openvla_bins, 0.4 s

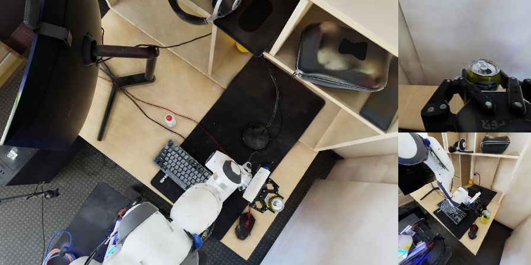R 319 295 1094, 80 58 16, -56 82 -13, 65. Camera 1226, 0 -15 -99

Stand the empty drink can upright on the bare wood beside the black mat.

127 128 128 128 128 128 186
